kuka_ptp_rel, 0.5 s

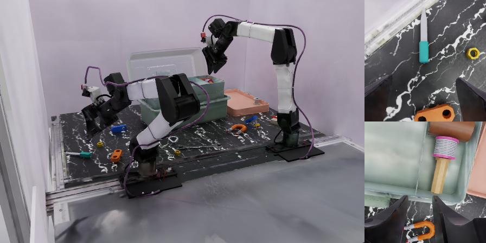R joints 23 101 107 -56 6 5, 411 -147 253, 63 15 -76, 26 -96 3, 32. L joints 20 43 28 -24 -24 -19, 205 445 118, 52 63 -57, 77 -64 -1, 81. Camera -919 553 583, 86 -35 -37, -38 -93 0

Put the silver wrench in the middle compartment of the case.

R: PTP_REL {A1 12.08, A2 -18.34, A3 -31.97, A4 18.06, A5 -6.81, A6 -5.16}
R: GRIP(32.8)
L: GRIP(80.6)
